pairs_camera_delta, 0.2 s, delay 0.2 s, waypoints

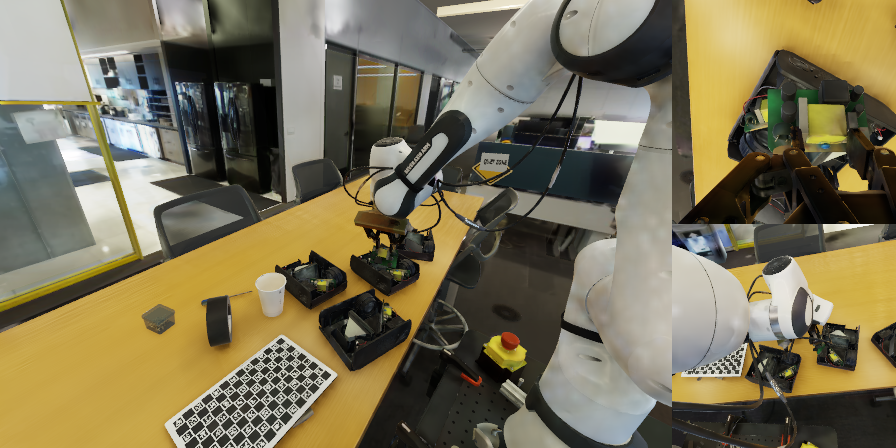R 154 73 858, 8 79 61, -91 -18 36, 35. Camera 603, 4 -91 -42

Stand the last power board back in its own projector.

position x=+37 y=-19 z=+45 rotation rx=+7.0 ry=+7.3 rz=+0.7 grip=-34
